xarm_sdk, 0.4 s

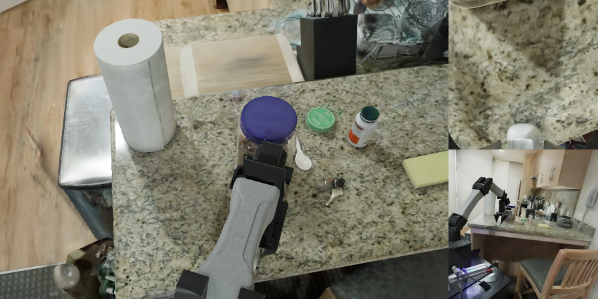R 413 121 31, 11 3 -99, 28 -96 0, 55. Camera 144 6 817, 47 30 -83, 55 -83 1
arm.set_servo_cartesian([413.0, 121.4, 30.9, -179.9, -6.6, 16.2])
arm.set_gripper_position(632)

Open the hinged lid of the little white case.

arm.set_servo_cartesian([405.8, 117.8, 21.7, -180.0, -3.7, 16.2])
arm.set_gripper_position(649)
